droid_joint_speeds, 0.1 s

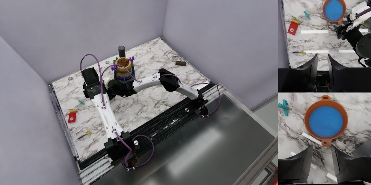R joints 56 143 114 -2 21 11, 413 212 51, 74 46 -49, 53 -85 0, 51. L joints -6 72 80 -60 -5 -5, 298 295 244, 62 4 -79, 4 -100 -3, 27. Camera -183 311 940, 45 -29 -85, -54 -84 0

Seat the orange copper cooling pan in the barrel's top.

[-0.01, 0.09, 0.13, -0.04, -0.01, 0.00, 0.39, 0.00, 0.00, 0.00, 0.00, 0.00, 0.00, 0.67]
